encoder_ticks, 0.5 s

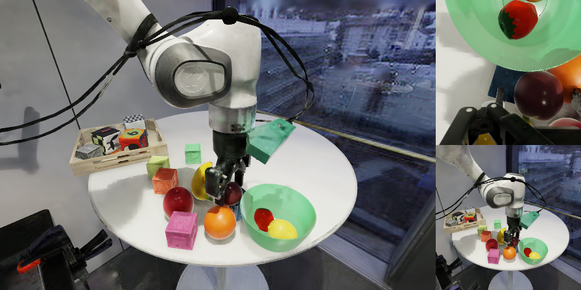R joints -12 16 -7 -127 4 142 -121, 520 -178 75, -1 -1 -100, -98 -18 1, 78. Camera 253 -419 400, 60 63 -48, 72 -69 -1
1912,2227,1973,605,2092,3663,676,78

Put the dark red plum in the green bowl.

1912,2230,1973,614,2092,3658,676,77
